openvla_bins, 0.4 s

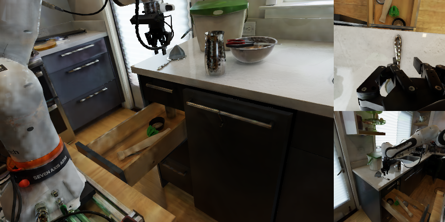R -31 -277 1044, 13 86 50, -81 -20 56, 43. Camera 360, -13 -85 -51

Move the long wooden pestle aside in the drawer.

106 147 104 129 136 134 139
